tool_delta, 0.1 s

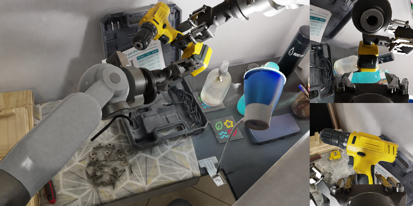R 122 621 649, -71 70 4, 8 3 100, 43. L 164 645 556, 70 41 59, 52 -85 -2, 80. Camera 901, 9 81 57, 99 -11 0

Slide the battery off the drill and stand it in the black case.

R500500500500500500457 L512500515500501500501
